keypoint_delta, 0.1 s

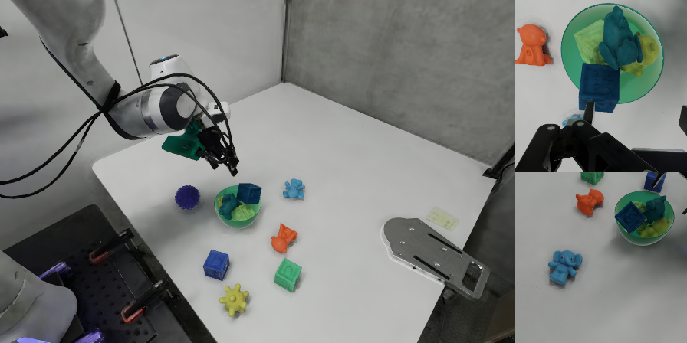R -94 521 567, 31 95 -1, -76 25 61, 81. Camera 706, 0 68 73, 100 -1 0

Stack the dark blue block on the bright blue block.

R528501497503491485523499491
